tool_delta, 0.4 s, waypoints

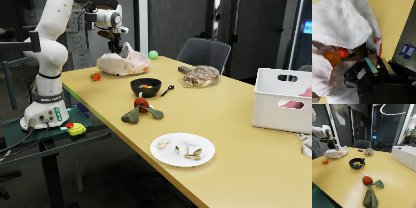R -287 438 1889, -8 99 9, -68 -12 72, 33. Camera 540, 0 39 92, 100 1 0

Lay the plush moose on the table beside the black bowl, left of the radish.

R501499500500501500468
